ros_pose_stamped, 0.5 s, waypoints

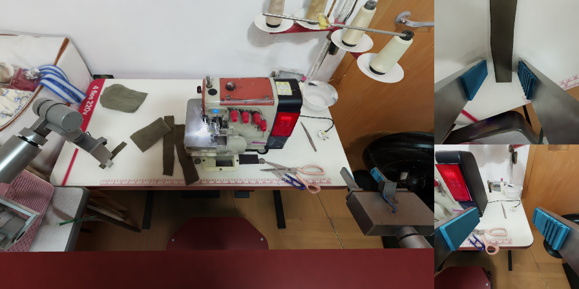R 264 -387 184, 92 -1 -39, -1 -100 -1, 74. L 389 417 15, 0 1 -100, -51 -86 0, 43. Base. Head 0 60. Camera 61 -1 709, 49 0 -87, -1 -100 0
right_pose: {position: {x: 0.2642, y: -0.3872, z: 0.1842}, orientation: {x: -0.832, y: 0.009, z: -0.554, w: 0.002}}
right_gripper: {position: 0.0740}
left_pose: {position: {x: 0.3890, y: 0.4166, z: 0.0150}, orientation: {x: -0.964, y: 0.266, z: 0.003, w: 0.002}}
left_gripper: {position: 0.0432}
base: {forward: 0.0000, left: 0.0000, turn_left: 0.000}
head: {pan: 0.000, tilt: 1.046}

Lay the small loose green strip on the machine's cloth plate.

right_pose: {position: {x: 0.2642, y: -0.3868, z: 0.1842}, orientation: {x: -0.832, y: 0.009, z: -0.554, w: 0.002}}
left_pose: {position: {x: 0.3894, y: 0.4164, z: 0.0119}, orientation: {x: -0.964, y: 0.266, z: 0.003, w: 0.002}}
left_gripper: {position: 0.0428}
base: {forward: -0.0002, left: 0.0002, turn_left: -0.001}
head: {pan: 0.000, tilt: 1.044}
